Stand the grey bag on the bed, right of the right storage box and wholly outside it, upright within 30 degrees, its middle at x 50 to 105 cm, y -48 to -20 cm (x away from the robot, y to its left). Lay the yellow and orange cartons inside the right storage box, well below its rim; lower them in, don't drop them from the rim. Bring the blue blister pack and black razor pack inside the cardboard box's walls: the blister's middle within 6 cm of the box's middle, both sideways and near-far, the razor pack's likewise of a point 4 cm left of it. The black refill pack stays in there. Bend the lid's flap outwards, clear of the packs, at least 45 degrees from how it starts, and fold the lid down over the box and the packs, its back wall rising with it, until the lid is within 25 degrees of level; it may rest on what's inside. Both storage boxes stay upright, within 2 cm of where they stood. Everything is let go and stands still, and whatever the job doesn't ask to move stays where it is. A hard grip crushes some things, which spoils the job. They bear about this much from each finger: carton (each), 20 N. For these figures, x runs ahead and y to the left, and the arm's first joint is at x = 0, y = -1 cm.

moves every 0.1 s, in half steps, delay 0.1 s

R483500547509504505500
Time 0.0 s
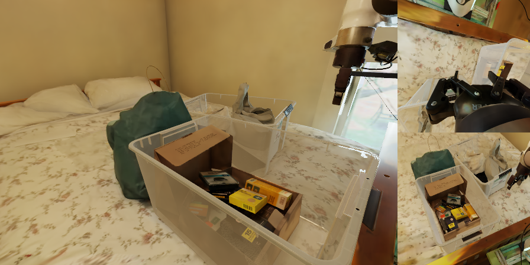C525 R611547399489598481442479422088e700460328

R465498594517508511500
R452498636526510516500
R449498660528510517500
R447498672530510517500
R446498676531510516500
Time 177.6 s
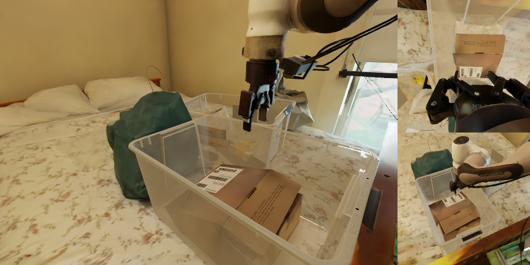C525 R539553371501600500434500425088e654456353

hold
hold
hold
hold
hold
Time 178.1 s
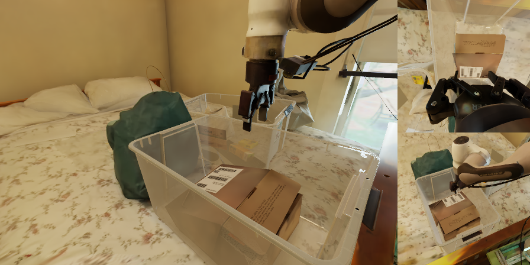C525 R539553371501600500434500425088e654456353

hold
hold
hold
hold
hold
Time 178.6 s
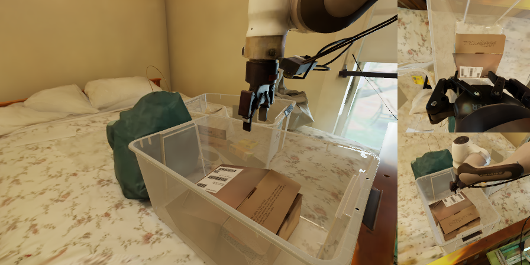C525 R539553371501600500434500425088e654456353

done
